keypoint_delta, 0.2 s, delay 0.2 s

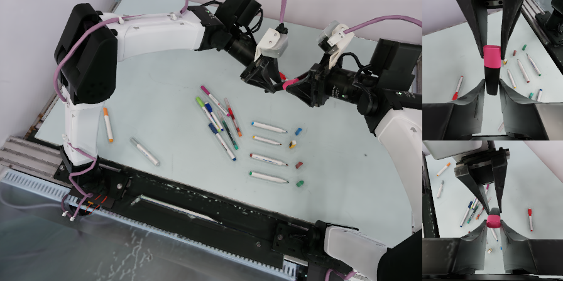R 191 488 357, -71 36 61, 66 3 75, 26. L 159 528 383, 81 33 -48, -54 12 -83, 26. Camera 712, 0 92 40, 100 0 0

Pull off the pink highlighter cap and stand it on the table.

R517446492521499526488496486 L475547507510514529479526486
